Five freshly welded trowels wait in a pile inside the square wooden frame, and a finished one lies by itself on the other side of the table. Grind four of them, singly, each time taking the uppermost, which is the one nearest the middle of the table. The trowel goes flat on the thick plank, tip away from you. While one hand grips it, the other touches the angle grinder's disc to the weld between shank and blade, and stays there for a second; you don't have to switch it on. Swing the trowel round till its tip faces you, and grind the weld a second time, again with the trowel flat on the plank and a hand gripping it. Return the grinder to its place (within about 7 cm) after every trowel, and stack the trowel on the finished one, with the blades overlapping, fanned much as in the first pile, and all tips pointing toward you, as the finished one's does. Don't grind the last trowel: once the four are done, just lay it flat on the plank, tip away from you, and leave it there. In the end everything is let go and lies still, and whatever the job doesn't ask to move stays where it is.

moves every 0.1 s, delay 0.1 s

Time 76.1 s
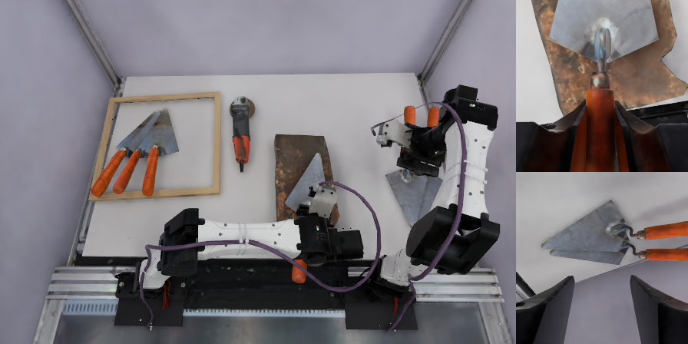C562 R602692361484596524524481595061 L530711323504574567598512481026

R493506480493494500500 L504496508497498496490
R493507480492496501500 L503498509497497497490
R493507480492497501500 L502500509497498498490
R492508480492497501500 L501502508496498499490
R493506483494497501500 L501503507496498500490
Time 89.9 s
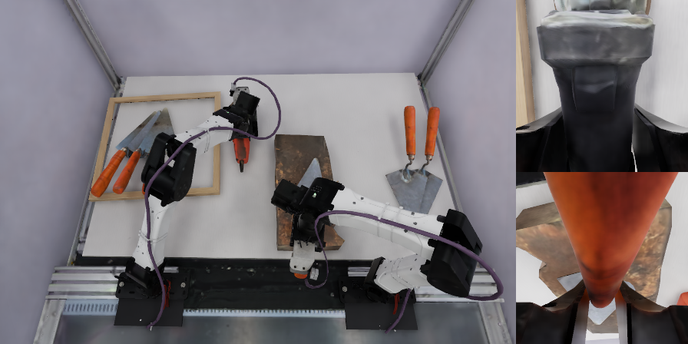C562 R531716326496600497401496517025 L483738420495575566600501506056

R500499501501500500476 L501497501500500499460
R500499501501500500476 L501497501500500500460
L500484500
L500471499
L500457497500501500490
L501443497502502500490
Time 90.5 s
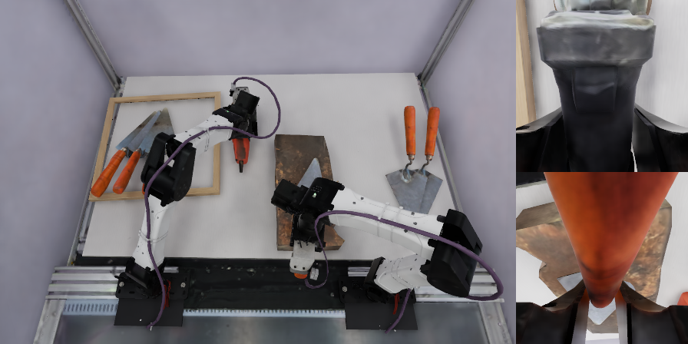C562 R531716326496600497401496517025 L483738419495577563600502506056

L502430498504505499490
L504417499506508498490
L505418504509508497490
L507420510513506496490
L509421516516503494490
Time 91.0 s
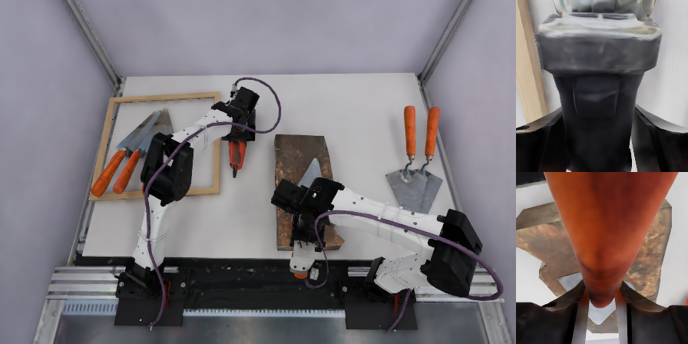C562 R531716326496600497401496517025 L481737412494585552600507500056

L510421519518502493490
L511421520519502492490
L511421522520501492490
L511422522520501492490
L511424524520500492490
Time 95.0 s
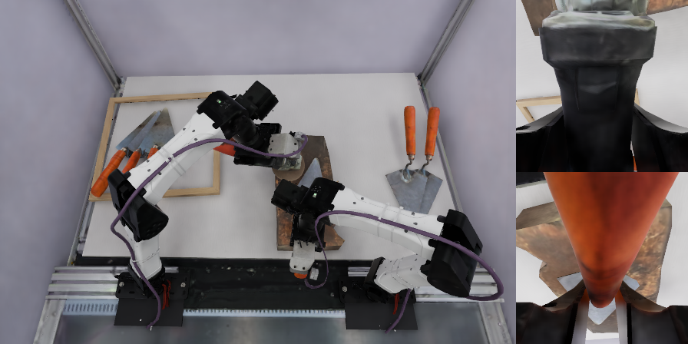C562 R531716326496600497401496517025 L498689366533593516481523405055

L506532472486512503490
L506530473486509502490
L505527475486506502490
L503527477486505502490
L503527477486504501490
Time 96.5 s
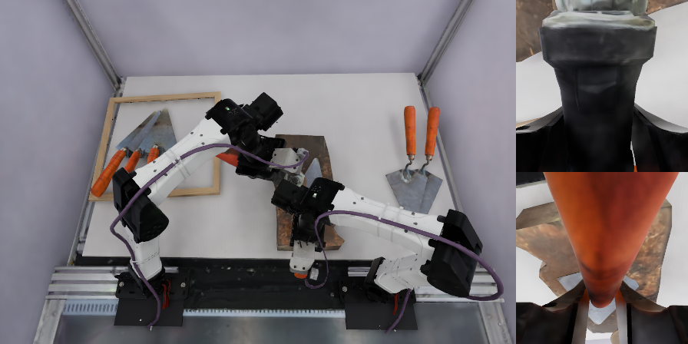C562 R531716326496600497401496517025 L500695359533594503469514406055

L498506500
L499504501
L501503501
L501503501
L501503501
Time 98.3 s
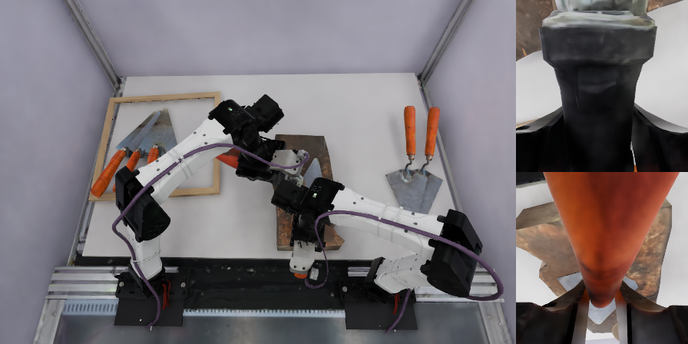C562 R531716326496600497401496517025 L500697359531595501469511405055

L507520495499500501490
L508522493
L509521493499500502490
L509520495
L508518497
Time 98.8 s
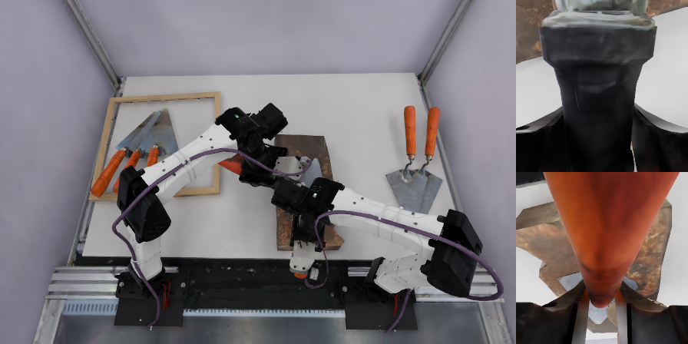C562 R531716326496600497401496517025 L502703356530596499470509405055

L506518498
L504517498
L504516498500500502490
L504515498
L504514498
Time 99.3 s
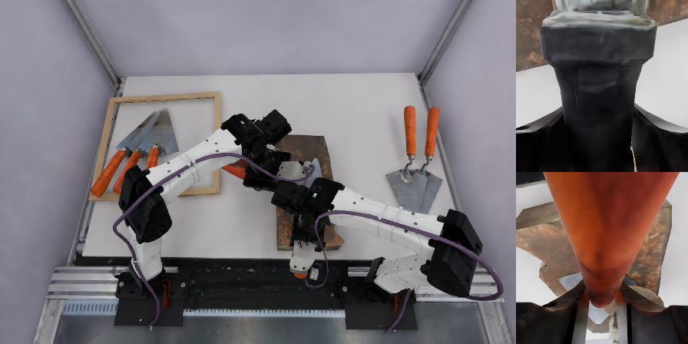C562 R531716326496600497401496517025 L504707355530595499470508405055

L502513498
L500511498
L500509499
L499508500
L499508500
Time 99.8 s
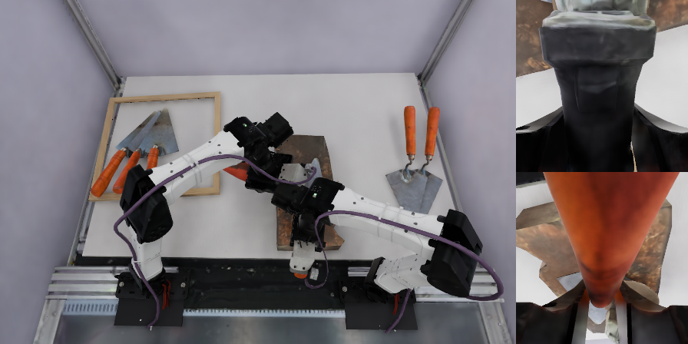C562 R531716326496600497401496517025 L505709355530595499470508405055

L499508499
L499507499
L499505500
L499503501
L499503501
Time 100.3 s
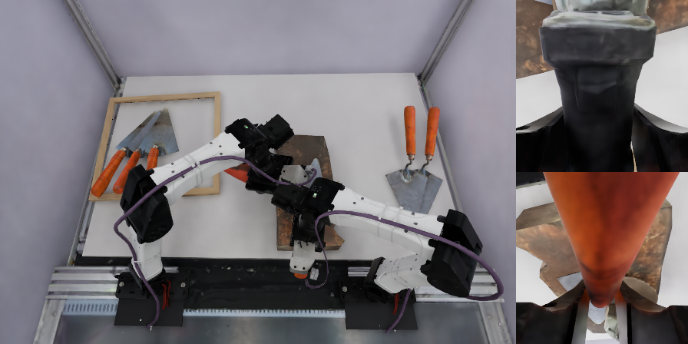C562 R531716326496600497401496517025 L505710355530595498470508405055

L499503501
L499503501
L499503501
L499503501
L499503501
L499503501
L499502500
hold
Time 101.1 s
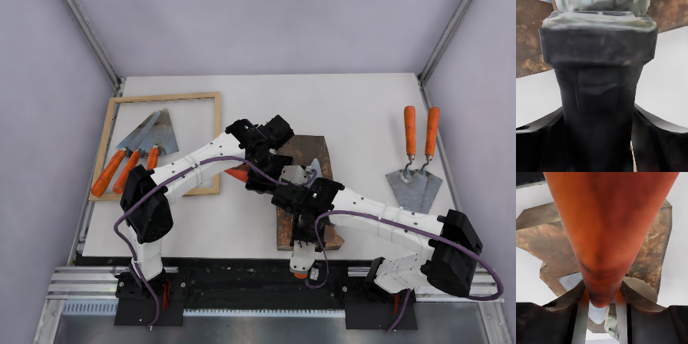C562 R531716326496600497401496517025 L505710355529596499470508405055

hold
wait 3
L499491506
L498482513
L488475519
L479469522
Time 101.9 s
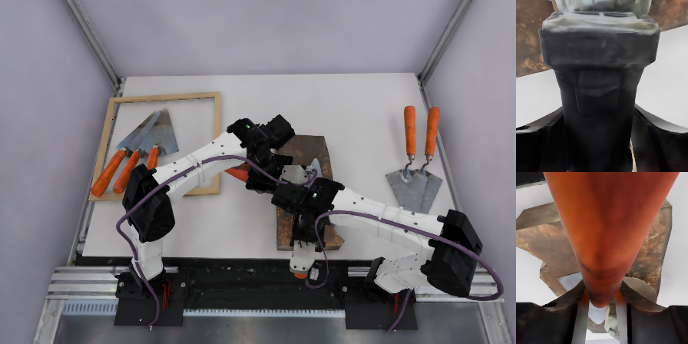C562 R531716326496600497401496517025 L505711355527596498469507405055

L466468523
L455467521
R500488500499504500490 L452467514501499497490
R501475500499507499490 L450465506501499497490
R502474505499515499490 L448462496501494497490
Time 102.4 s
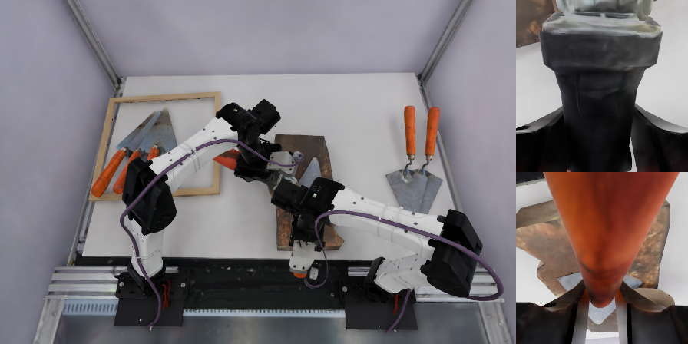C562 R530715326495600498402495517025 L495710364526597497471505404055

R504478509498523498490 L443461489501490499490
R508490514498529496490 L440464481499484502490
R510497515497532495490 L441467475497479504490
R507500516497532496490 L447468471497475503490
R504499516497532498490 L453466469497473501490
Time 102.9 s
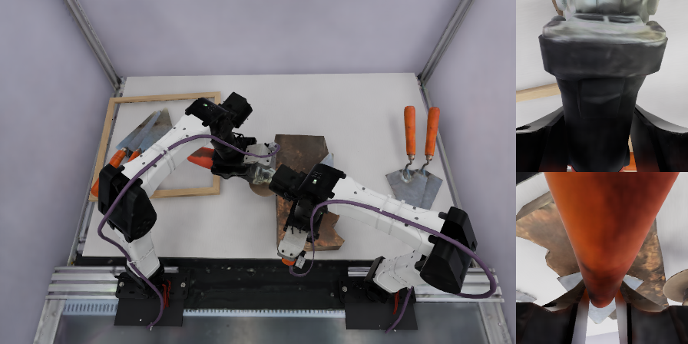C562 R530709330494600498409495540025 L479705364523597500485504401055

R502499517497532498490 L454465468497472499490
R502499517497532499490 L453466468497471499490
R502499516497532499490 L451469469496470500490
R502499515497532499490 L451471468495470501490
R501499515497532499490 L455474469495472501490
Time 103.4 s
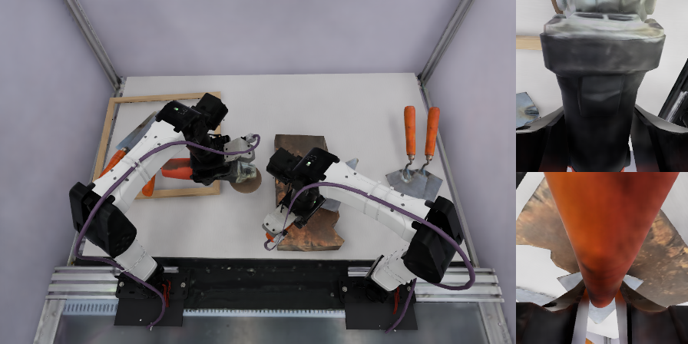C562 R531708338494600499429497570025 L465698357521598505516501401055

R501499514496531499490 L459477469495475500490
R501500514496531499490 L470481474496482500490
R502500513496532500490 L480485478497489500490
R502500513496532500490 L488487483498494500490
R502500512496532500490 L492489486498496499490
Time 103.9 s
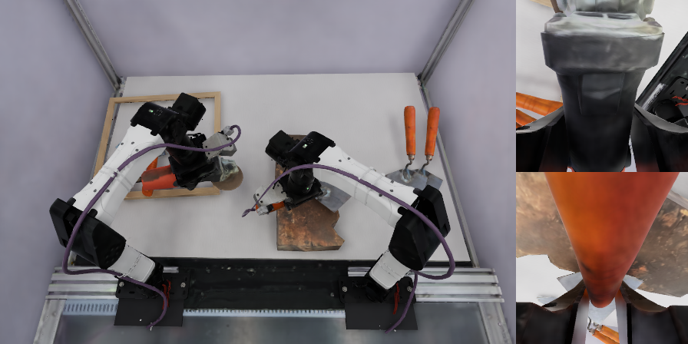C562 R532708345493600501458497591025 L456695352518598506538499407055

R500500513495532500490 L492489486499497499490
R500501512495532500490 L492489486499497499490
R500501512495532500490 L492489487
R501501511495532501490 L493491489
R501501511495532501490 L495495493
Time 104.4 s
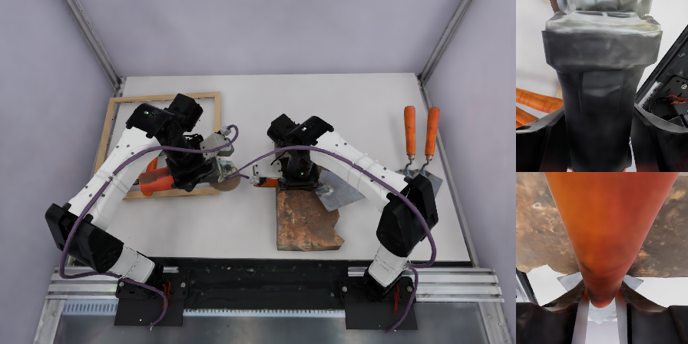C562 R532707352493600502493497600025 L454692349518598507540499408054

R501501511495532501490 L499500498
R500501511495531501490 L503502503
R500501511495531501490 L504502505
R499501511495531501490 L504502505
R500501511495532501490 L504502505
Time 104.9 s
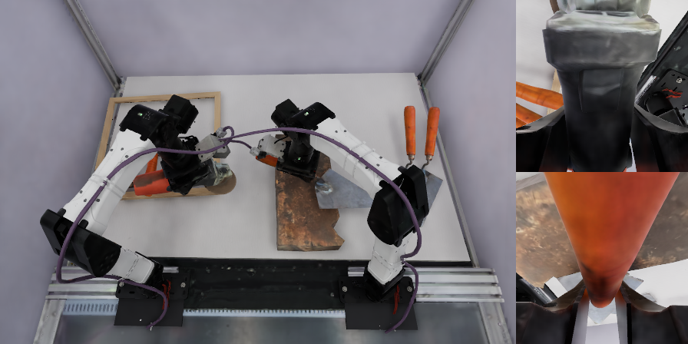C562 R532707359492600505529498596025 L453691347518598506541498409054

R500502511494532502490 L504502505
R500502511494532502490 L503502505
R500502511495532502490 L514502503
R499502511495532502490 L525502501
R498502510495532502490 L538501500499499500490
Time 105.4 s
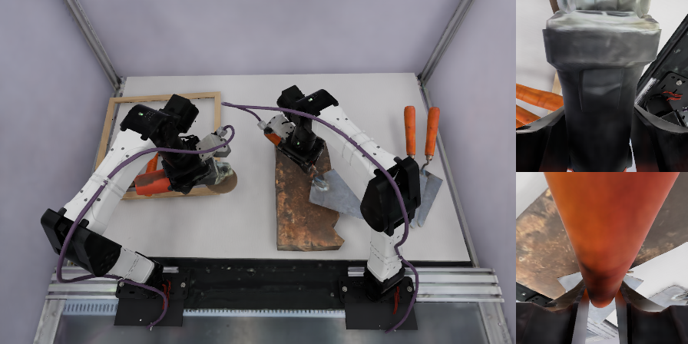C562 R533707366491599507561500579025 L454692348518598506542498409054

R498502511495532502490 L546498499
R499503512495532502490 L548494501502497499490
R499503512495532502490 L546493502503495499490
R500503512496532502490 L544492501503494500490
R499503512496532502490 L543493501503494501490
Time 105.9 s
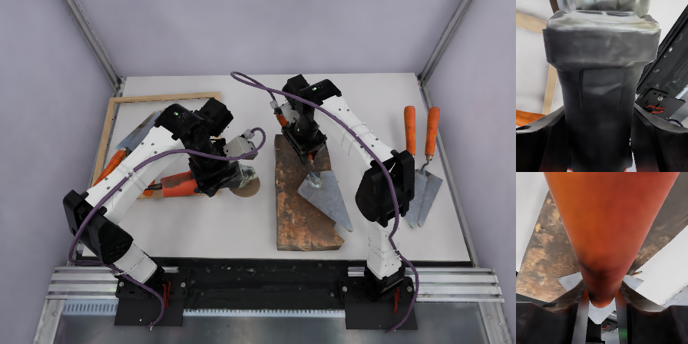C562 R533706373491599509585502553025 L471694346519598502541494409054

R499503512496532502490 L543493500504494501490
R498502513496533502490 L543493500504495501490
R499509511496530502490 L542493500504495501490
R499515508496527502490 L542492500504495501490
R498520503496520502490 L539494500504495501490
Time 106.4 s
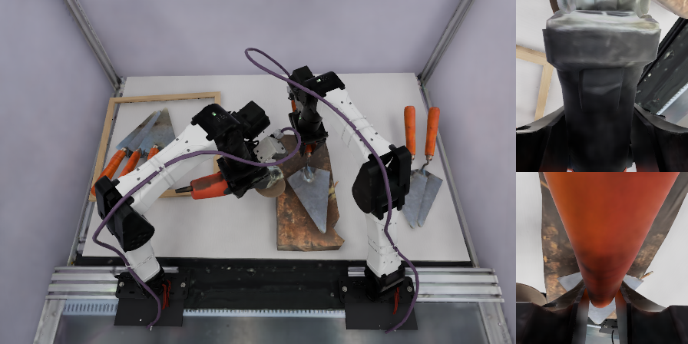C562 R533707379494599512598504521025 L489694346519598502544494411054

R497522499496514502490 L533495498504495502490
R497522498496509502490 L524495498503496502490
R497516498497506502490 L515498499504497502490
R497509500498504502490 L508500501504497502490
R497506499498503502490 L504501502505498501490
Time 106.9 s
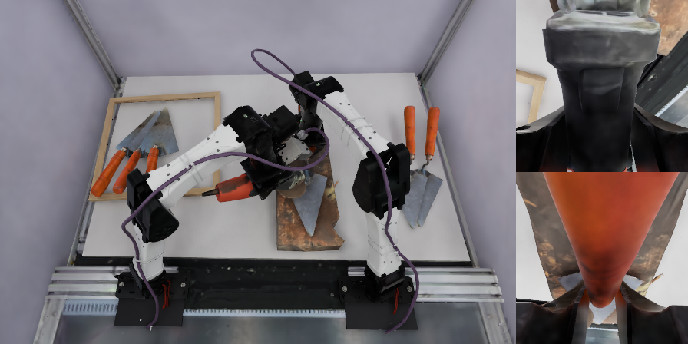C562 R534712379495599511600504508025 L502697345518598502547493412054

R498505498497503502490 L504502502505499501490
R498505497497502502490 L505503503505500500490
R498505497497502502490 L504506502505500501490
R498505497497502501490 L503509501504500501490
R498505497497501501490 L502511501504500502490
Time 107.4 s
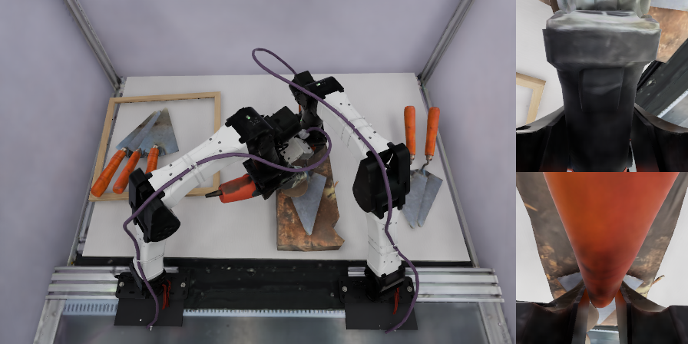C562 R534712380495599512600504506025 L503698346519598503549493413054

R498504497 L501510501504501502490
R498504497 L502505501504501502490
R499503498 L502502501504501501490
R499502498 L501500501504501501490
L500499500505501501490
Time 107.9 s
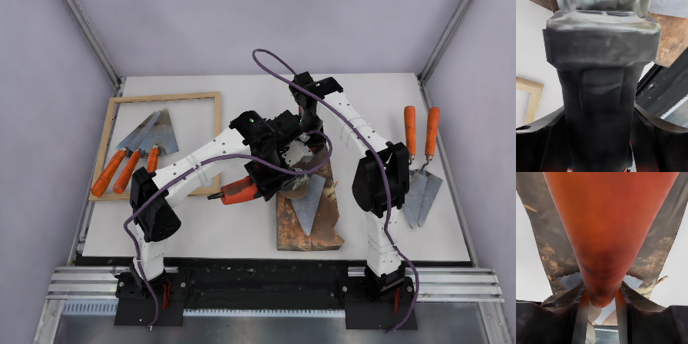C562 R533713379494599510600505505025 L504701346518598503549493413054

L499498500505501501490
L499498500504501501490
L499497499504501501490
L498496500503500500490
L498496501
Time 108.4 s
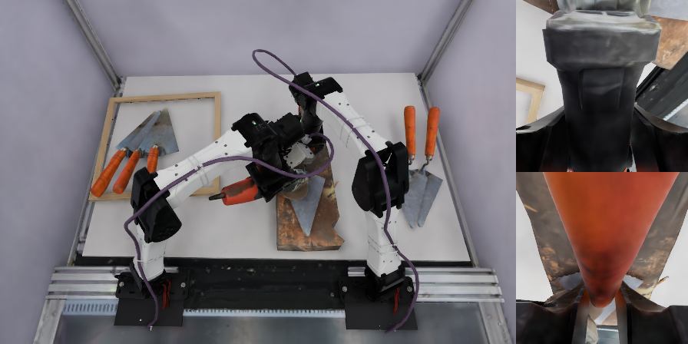C562 R533713379494599510600505505025 L504702346517598504548495413054

L497495501
L498493501
L499493501
L499493500
L499493500
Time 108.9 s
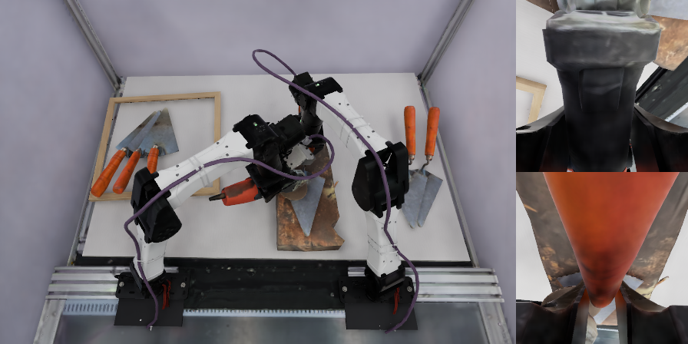C562 R533713379494599510600505505025 L504703346516599505549497413054

R500501500 L501498501
R500503500 L503503503
R500503500 L504508504501499499490
R501503499 L505512504
L506513504
L506512504500498500490
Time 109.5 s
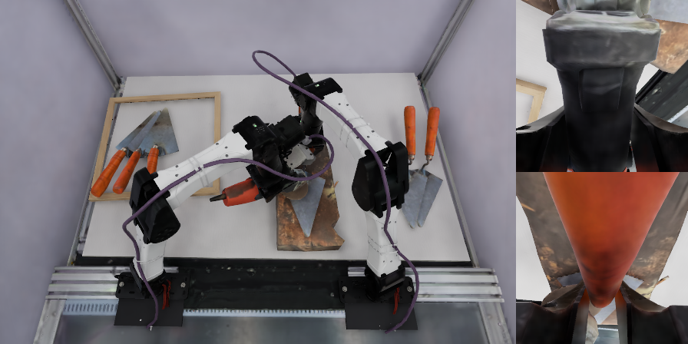C562 R533714379495599509600505505025 L504704347517598506549497413054

L506512505
L507514505
L505514504
L504513503
L503512503
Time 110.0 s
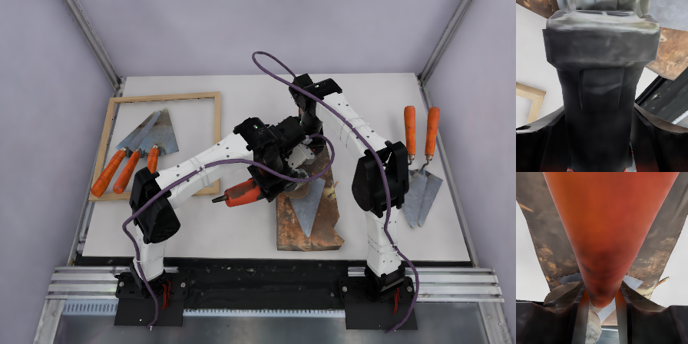C562 R533714379495599509600505505025 L506705347518598507550497414054

L503511503
L503512503
L503512503
L503512503
L502511502
L502511502
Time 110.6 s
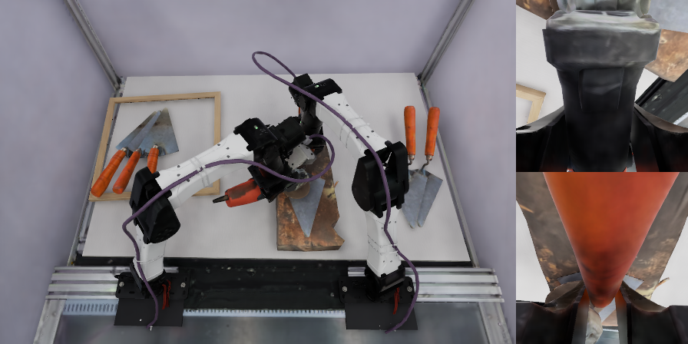C562 R533715379495599509600505505025 L506706348519598508550497414054

L502511502
L502511501
L501510501
L501508500
L500504500
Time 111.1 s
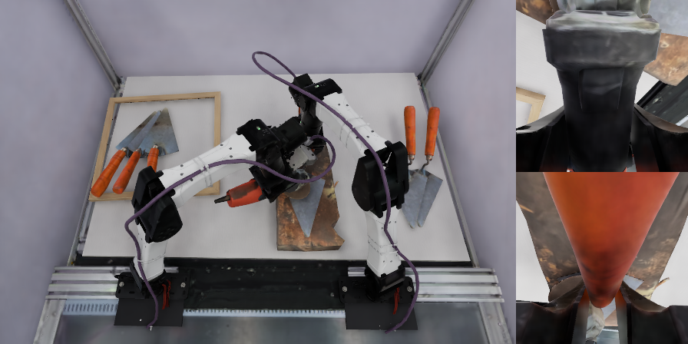C562 R533715379495599509600505505025 L506708348518598507550497414054

R499498500 L499503499
L499502500
L499502499
R499498500 L499502499
R499498500 L499502499
R499498501 L499502500
L499502500
R499498501 L499502499
R499498501 L500502499
R499498501 L499502499
R499498501 L496492492
R499498501 L493483484
L481480488501493498490
L469477493502487496490
L457479501504481493490
R499498501 L449476511506476491490
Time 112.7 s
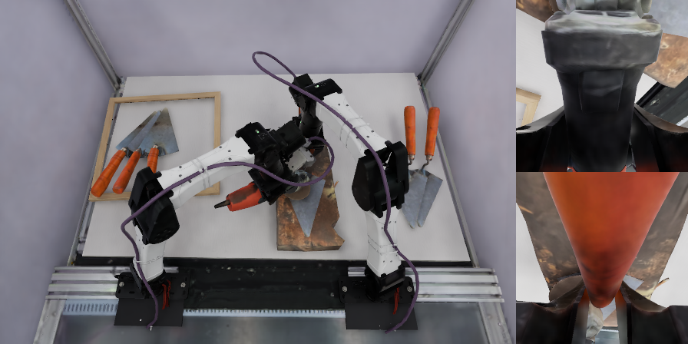C562 R533715379495599509600505505025 L505709347519598508554496416054

L444474522508472490490
L447473530511470489490
L455475534515470488490
L464475535517473486490
R502488499 L477474540519475485490
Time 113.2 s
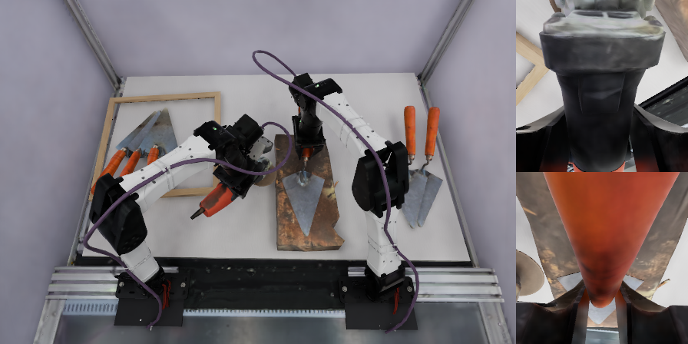C562 R533714380494599510600506505025 L483710352516598515579497438054

R502476499 L485472547521476484490
R513472499 L495472557523477485490
R525476498499500497490 L502472563524479486490
R540492494496499495490 L509471566525481487490
R548497494496499494490 L514473569524483488490
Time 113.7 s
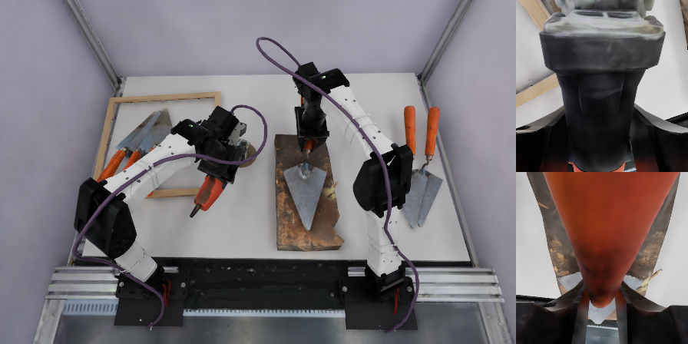C562 R535706381493599513600507504025 L474711363516594529592497461054

R550499496498498494490 L518474572523484489490
R550501495498497494490 L521473577524484490490
R536505494497497494490 L519465568524487490490
R521507494497496495490 L516457557524490490490
R524508494497496495490 L516451560526489490490
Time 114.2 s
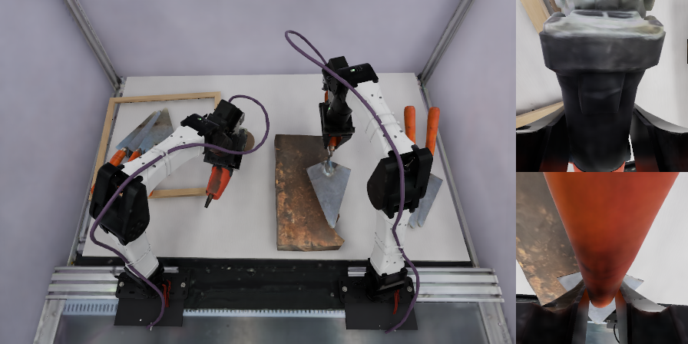C562 R552703382496599512600504503025 L476717375511593536597498475054

R518508493497497495490 L513451554524491490490
R530507494497498495490 L515454565526488491490
R524506496498499496490 L512456559524490491490
R533506497498498495490 L513456567526487492490
R525506497498498495490 L512454560525490492490
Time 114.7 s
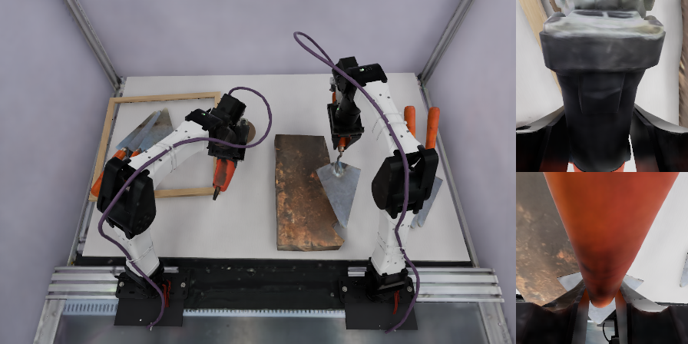C562 R558704382498599511600502505025 L478717383510591541598498482054

R518507496498498496490 L511450554525491492490
R525507496498498495490 L512448562527489491490
R521507495498498496490 L510447557526490492490
R518506496498498496490 L510447555526491492490
R526507496498498495490 L510449562527489493490
